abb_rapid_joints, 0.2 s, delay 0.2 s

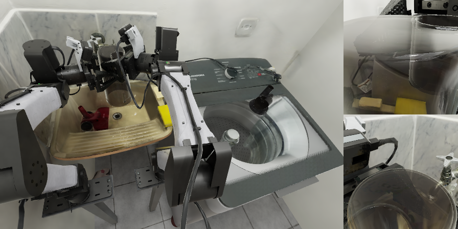R joints -6 56 55 -21 -59 -18, 281 -26 524, 56 80 -19, 82 -58 -1, 93. L joints 0 72 42 28 79 1, 284 -23 486, 18 -98 -1, -98 -18 2, 82. Camera -185 -32 820, 57 -29 -77, -29 -95 14
T_ROB_R: MoveAbsJ [-5.6,55.8,54.9,-20.8,-59.1,-18.3], vmax, fine, tool0;
T_ROB_R: g_MoveTo 93.2;
T_ROB_L: MoveAbsJ [-0.1,71.6,42.0,27.6,78.7,1.0], vmax, fine, tool0;
T_ROB_L: g_MoveTo 82.0;

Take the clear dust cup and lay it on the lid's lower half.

T_ROB_R: MoveAbsJ [-5.6,56.1,55.5,-21.8,-58.9,-19.1], vmax, fine, tool0;
T_ROB_R: g_MoveTo 64.3;
T_ROB_L: g_MoveTo 68.4;
